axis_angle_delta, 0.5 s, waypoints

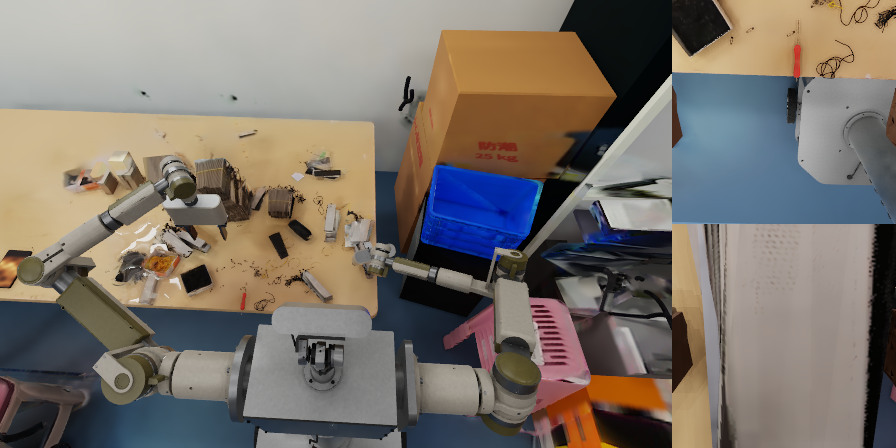R 563 -118 23, 36 11 -92, 30 -95 0, 80. L 420 381 388, 0 -1 -100, 4 -100 1, 84. Camera -155 -31 1320, 56 3 -83, 5 -100 0

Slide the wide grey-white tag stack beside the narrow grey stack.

right position: 0.2 0.0 -0.4; rotation: -0.31 -0.82 0.47 0.3; gripper: 6.9
left position: 0.0 -0.3 -0.2; rotation: 0.44 -0.01 -0.90 0.2
